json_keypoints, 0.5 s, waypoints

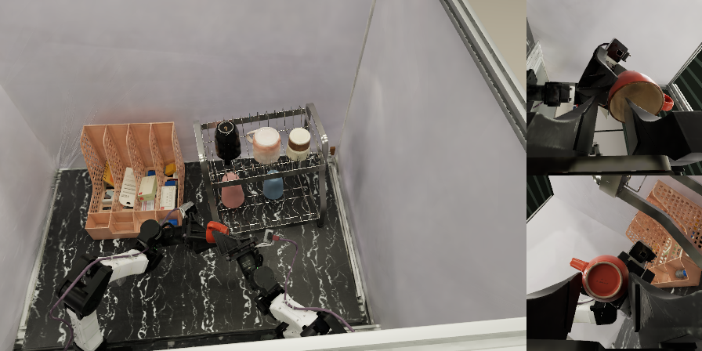R 268 -107 293, 86 38 33, 42 -21 -88, 60. L 267 -82 261, 5 -99 11, 20 12 97, 33. Camera -320 -183 1419, 57 -5 -82, -8 -100 0
{"right": {"points": [163.8, -152.9, 253.6, 250.5, -98.6, 328.0, 284.5, -115.4, 257.3]}, "left": {"points": [261.8, 37.5, 248.2, 272.5, -78.6, 286.9, 261.9, -84.7, 235.4]}}

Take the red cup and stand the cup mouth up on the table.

{"right": {"points": [163.9, -153.2, 253.6, 259.1, -102.8, 310.0, 276.0, -111.1, 275.1]}, "left": {"points": [263.0, 36.2, 247.0, 275.9, -80.2, 284.5, 263.8, -86.0, 232.5]}}
